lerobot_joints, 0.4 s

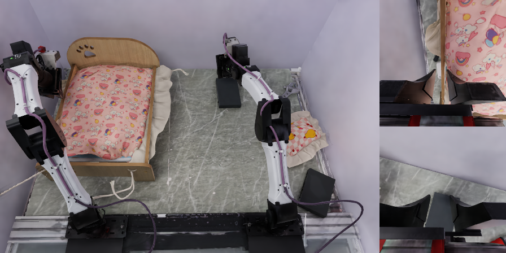R joints 10 146 126 -16 -4 -3, 656 -178 91, 79 22 -57, 27 -96 0, 54. L joints 25 126 126 -65 11 23, 457 490 167, 46 -2 -89, -2 -100 1, 31. Camera -173 19 969, 52 -3 -86, -2 -100 3
{"right_j1.pos": 10.1, "right_j2.pos": 145.5, "right_j3.pos": 126.4, "right_j4.pos": -16.1, "right_j5.pos": -4.3, "right_j6.pos": -3.2, "right_grip.pos": 62, "left_j1.pos": 24.8, "left_j2.pos": 126.3, "left_j3.pos": 125.8, "left_j4.pos": -65.2, "left_j5.pos": 11.5, "left_j6.pos": 22.9, "left_grip.pos": 36}

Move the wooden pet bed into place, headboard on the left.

{"right_j1.pos": 10.3, "right_j2.pos": 147.3, "right_j3.pos": 127.4, "right_j4.pos": -16.0, "right_j5.pos": -3.9, "right_j6.pos": -3.1, "right_grip.pos": 62, "left_j1.pos": 24.8, "left_j2.pos": 126.3, "left_j3.pos": 125.8, "left_j4.pos": -65.2, "left_j5.pos": 11.5, "left_j6.pos": 22.9, "left_grip.pos": 35}
